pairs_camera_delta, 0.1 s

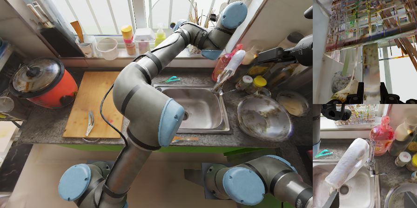R 379 -140 433, 2 -9 100, 100 1 -2, 88. L 344 -444 686, 26 -47 84, -95 -28 14, 24. Camera 941, -2 -44 -90

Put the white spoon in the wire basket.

L: position x=+0 y=+7 z=+12 rotation rx=-0.1 ry=-0.1 rz=+0.1 grip=-24
